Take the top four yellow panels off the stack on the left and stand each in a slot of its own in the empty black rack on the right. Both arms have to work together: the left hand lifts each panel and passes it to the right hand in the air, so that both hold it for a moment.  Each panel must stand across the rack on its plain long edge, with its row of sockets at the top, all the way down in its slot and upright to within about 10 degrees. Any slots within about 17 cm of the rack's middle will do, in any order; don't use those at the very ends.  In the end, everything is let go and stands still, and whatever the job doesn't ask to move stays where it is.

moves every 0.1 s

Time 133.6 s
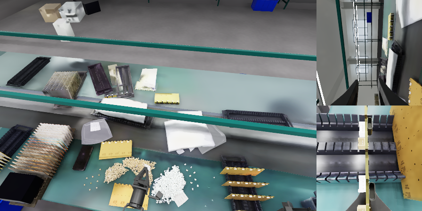C550 R628732270428569509509496600003e639626186 L481697313524500597499600500026e414645181 E500549

R501499501501497499498
hold
hold
hold
R500500500500500500498
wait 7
R500500501500500498498
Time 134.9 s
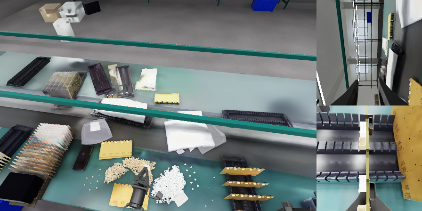C550 R628732270428569509508495600002e639626186 L481697313524500597499600500026e414645181 E500549

R500500501500499496498
R500500501500499495498
R499499501500500495498
R498499501500500496498
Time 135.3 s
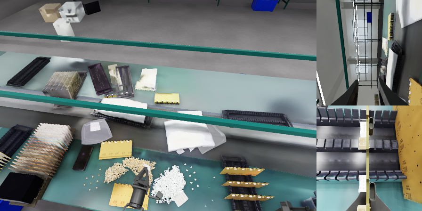C550 R627733270433574508507496600002e639625185 L481697313524500597499600500026e414645181 E500549

R498500499500500497498
R498499501
R499500500500500498498
R499500500500500498527
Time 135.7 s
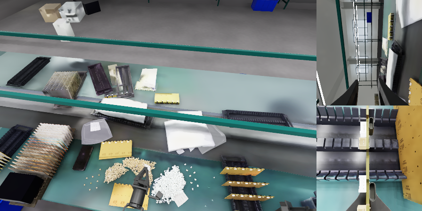C550 R627733270435575508507496600005e640624184 L481697313524500597499600500026e414645181 E500549

R500500500500500499527
R499499500500500500521
hold
hold
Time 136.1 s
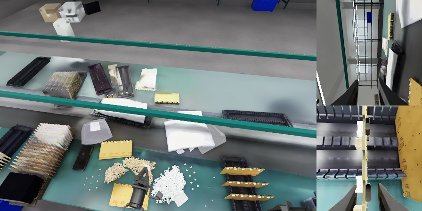C550 R628733270436576508507496600028e640624184 L481697313524500597499600500026e414645181 E500549

hold
hold
R503492500
R507484499
R513472497
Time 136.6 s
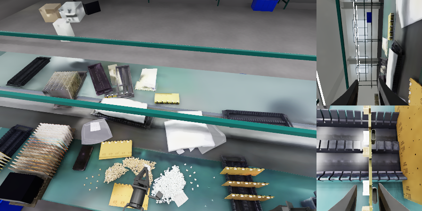C550 R627729269435575507507496600028e642621182 L481697313524500597499600500026e414645181 E500549

R520462498
R518459497
R514462494
R509471493
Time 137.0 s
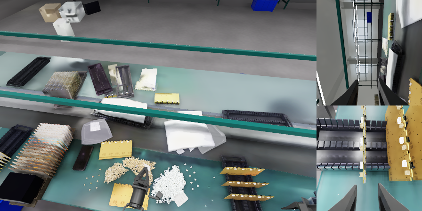C550 R634713270436576508507495600028e649611178 L481697313524500597499600500026e414645181 E500549

R506477493
R504483496
R501488496
R502493497
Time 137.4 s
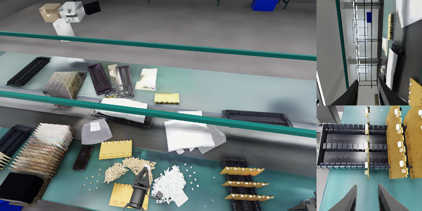C550 R635708268435576507506496600028e652606176 L481697313524500597499600500026e414645181 E500549

R502495499
R501497500
R500499501
hold
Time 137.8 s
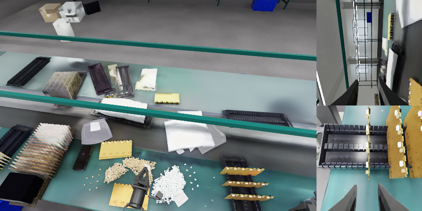C550 R636707268435576507506496600028e652605176 L481697313524500597499600500026e414645181 E500549

hold
hold
hold
hold
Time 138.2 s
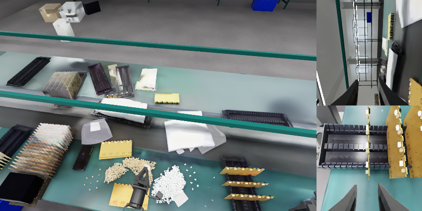C550 R636707268436576507506496600028e652605176 L481697313524500597499600500026e414645181 E500549

hold
hold
hold
hold
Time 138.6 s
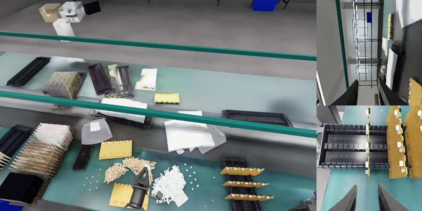C550 R636707268436576507506496600028e652605176 L481697313524500597499600500026e414645181 E500549

hold
hold
hold
hold
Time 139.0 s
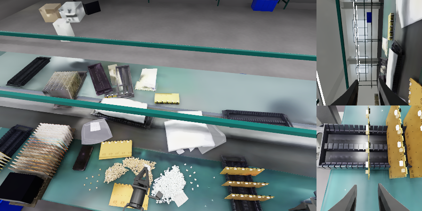C550 R636707268436576507506496600028e652605176 L481697313524500597499600500026e414645181 E500549

done
